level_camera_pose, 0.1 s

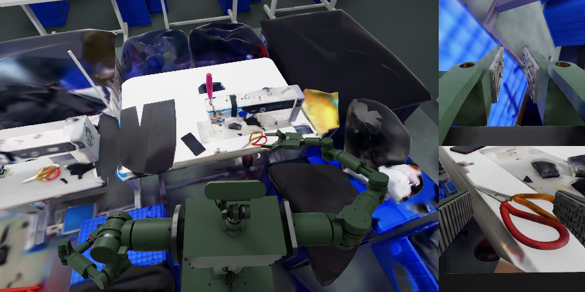R 256 1123 781, -86 40 31, 34 0 94, 78. L -618 1428 408, 35 58 74, 40 -80 44, 20. Camera 1182, 0 83 55, 100 1 0
R564781445414540531534500594078 L345857352535558574540420544020

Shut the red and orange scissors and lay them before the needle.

R564781445412541525527500596085 L345857352535558574540420544022
